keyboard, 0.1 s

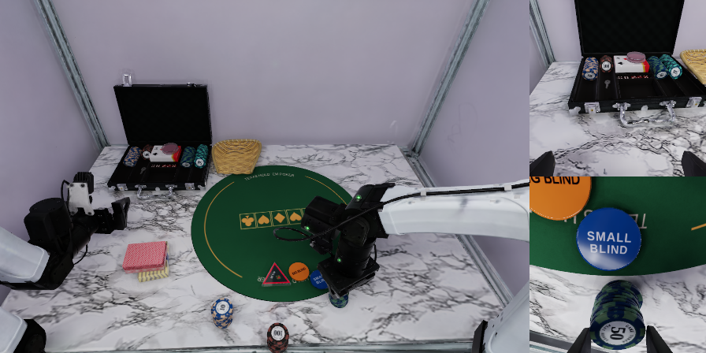R 171 588 321, 2 100 -1, 88 -1 47, 39. L -391 541 527, 7 23 97, 100 -3 -7, 95. Camera 637, 1 65 76, 100 -1 0

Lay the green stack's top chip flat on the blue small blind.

R> a4 r5 w5 q1 x2
